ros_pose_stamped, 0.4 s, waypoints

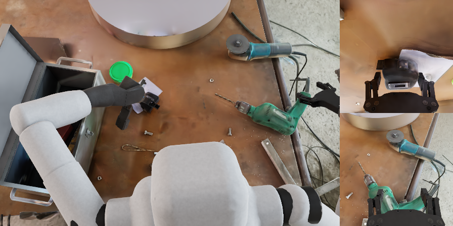R 359 -431 253, 74 31 -59, 40 -92 2, 72. L 474 103 20, 26 -22 -94, 65 76 0, 72. Camera -38 47 1151, 37 -2 -93, -9 -100 -1
right_pose: {position: {x: 0.3593, y: -0.4311, z: 0.2530}, orientation: {x: -0.873, y: -0.185, z: -0.443, w: 0.083}}
right_gripper: {position: 0.0724}
left_pose: {position: {x: 0.4742, y: 0.1029, z: 0.0204}, orientation: {x: 0.343, y: 0.924, z: -0.059, w: 0.161}}
left_gripper: {position: 0.0717}

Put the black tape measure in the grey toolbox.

left_pose: {position: {x: 0.4743, y: 0.1035, z: 0.0198}, orientation: {x: 0.344, y: 0.923, z: -0.058, w: 0.160}}
left_gripper: {position: 0.0310}
